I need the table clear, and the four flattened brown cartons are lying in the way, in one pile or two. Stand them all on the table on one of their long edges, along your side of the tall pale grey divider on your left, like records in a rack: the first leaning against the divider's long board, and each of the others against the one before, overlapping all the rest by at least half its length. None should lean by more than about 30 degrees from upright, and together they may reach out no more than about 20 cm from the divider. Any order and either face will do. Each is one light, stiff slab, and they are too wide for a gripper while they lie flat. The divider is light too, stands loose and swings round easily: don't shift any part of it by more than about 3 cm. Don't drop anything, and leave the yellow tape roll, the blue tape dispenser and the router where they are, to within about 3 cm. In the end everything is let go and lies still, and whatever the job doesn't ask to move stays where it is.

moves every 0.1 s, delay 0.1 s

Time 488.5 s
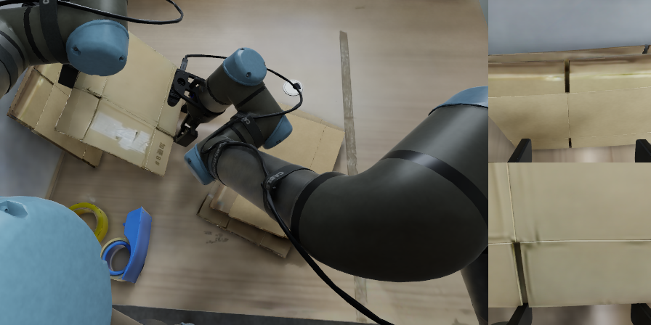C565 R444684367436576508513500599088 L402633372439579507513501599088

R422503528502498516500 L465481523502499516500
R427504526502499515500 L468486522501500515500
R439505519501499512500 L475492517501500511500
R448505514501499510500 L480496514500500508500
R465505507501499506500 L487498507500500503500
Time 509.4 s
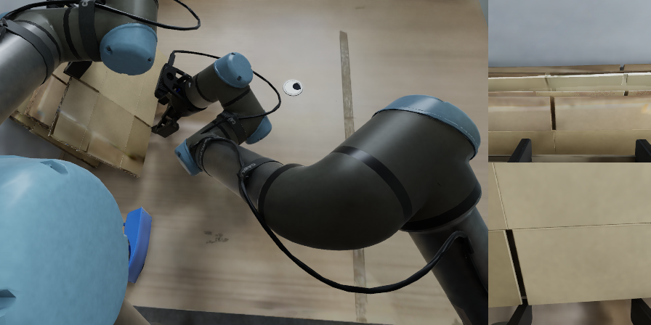C565 R428687377423563509512500599088 L402632379425566508511500599088

R466503508501499506500 L486499508501500504500
R475503504501499503500 L489499504
R486503500500500498500 L492498501499500498500
R490504500500499494500 L493496502499500497500
R497506499499499486500 L495495501499500495500
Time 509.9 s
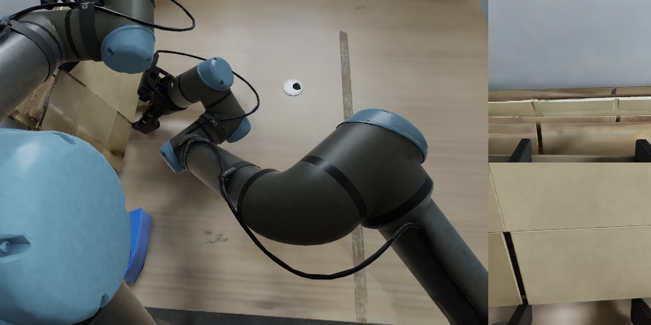C565 R416689380420559509511501599088 L396631382422562508511501599088

R500503500499499481500 L496494501500500494500
R502502499498500479500 L497495500500500492500
R501501499498500479500 L497496500500500492500
R501501499499500484500 L497497500500499494500
R500500499499500489500 L498498500500500496500
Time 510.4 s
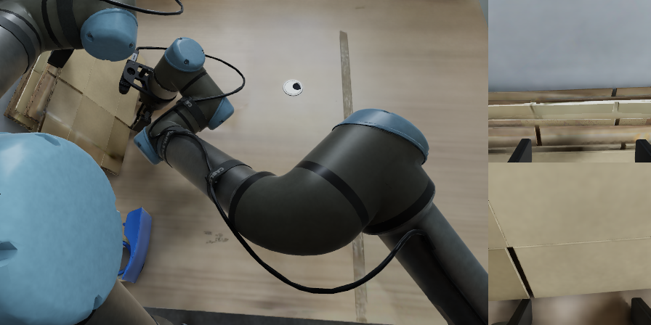C565 R416691380440580506511501599088 L395630382429570507511501599088

R499499500500500496500 L498498500
R499499500 L499498500
R499500500 L499498500
L499498500
L499498500
hold
